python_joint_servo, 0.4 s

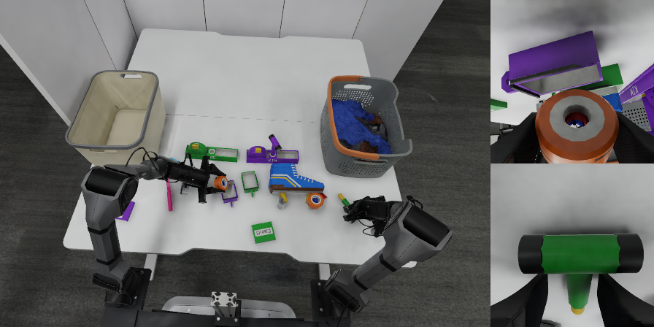R joints -38 108 -44 58 32 61, 306 -420 18, 41 25 -88, -51 86 1, 41. L joints -12 117 -57 -83 48 -34, 343 58 74, 12 -78 -61, 99 3 16, 54. Camera -98 -29 973, 51 1 -86, 5 -100 2
right.servo_j([-0.658, 1.881, -0.765, 1.004, 0.562, 1.066])
right.gripper.move(0.041)
left.servo_j([-0.217, 2.036, -0.992, -1.447, 0.841, -0.600])
left.gripper.move(0.054)

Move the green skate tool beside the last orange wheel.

right.servo_j([-0.653, 1.884, -0.753, 1.009, 0.560, 1.047])
right.gripper.move(0.005)
left.gripper.move(0.042)
